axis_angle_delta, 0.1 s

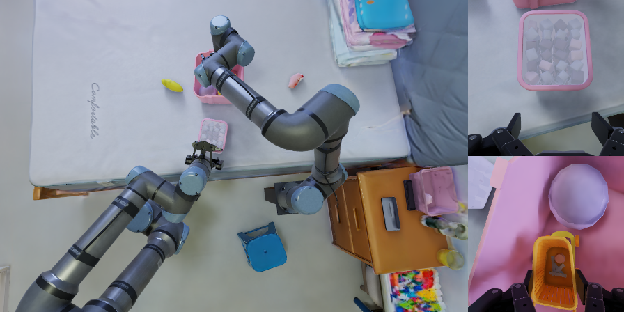R 581 -60 101, -25 -8 -97, 92 30 -26, 55. L 215 60 171, 34 -9 -93, -25 -97 0, 88. Camera 90 -6 1091, 13 -5 -99, -9 -100 4

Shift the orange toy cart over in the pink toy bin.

right position: -1.6 -0.1 -0.4; rotation: 0.00 0.00 -1.00 15.9; gripper: 1.5
left position: 0.0 0.0 0.0; rotation: -0.35 0.17 0.92 0.1
